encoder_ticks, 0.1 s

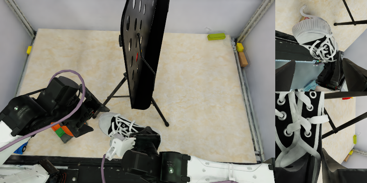R joints 83 70 55 -40 47 -19, 163 -64 187, 76 30 -58, 65 -21 74, 11. L joints -37 68 80 -72 4 -84, 187 106 255, 34 -36 -87, 62 -61 50, 82. Camera -7 -29 884, 42 0 -91, 3 -100 1
2991,2850,2669,1591,2579,1826,11,1625,2823,2954,1223,2099,1096,82

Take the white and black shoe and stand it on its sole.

3017,2957,2782,1570,2742,1970,0,1652,2819,2980,1204,2179,1087,83
